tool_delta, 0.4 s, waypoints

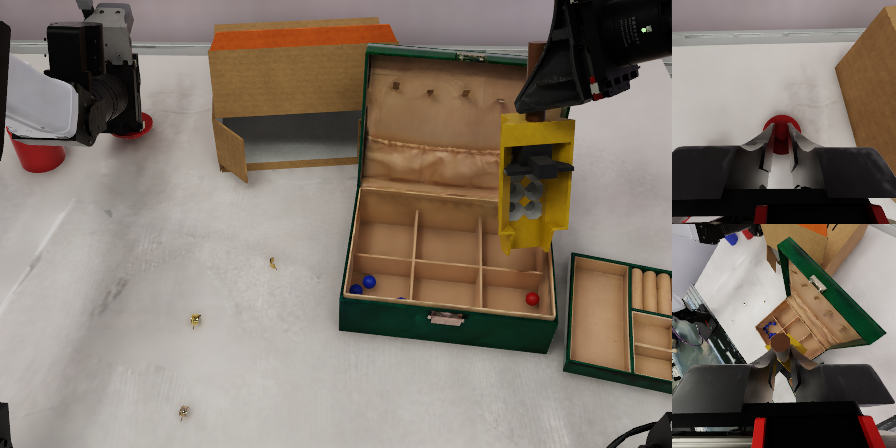R 191 445 574, -73 56 39, 63 32 71, 18. L -283 663 817, 4 48 88, 100 0 -4, 18. Camera 699, 1 74 67, 100 -1 0

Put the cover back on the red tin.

R500500500500500500487 L576500462500506500488
